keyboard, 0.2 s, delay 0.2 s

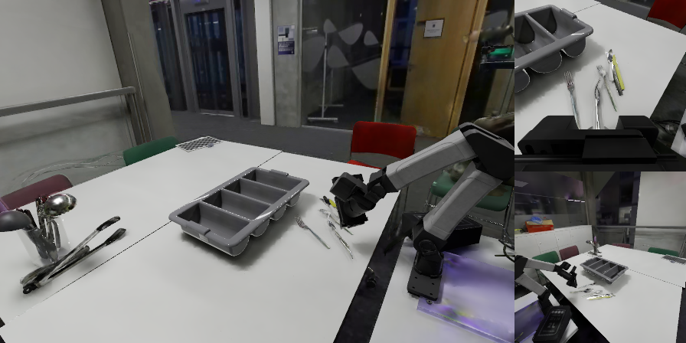R 266 566 778, -10 68 72, 99 -1 14, 22. Camera 646, -2 41 91, 100 5 0

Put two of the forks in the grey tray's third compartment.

> a3 f6 w14 z6
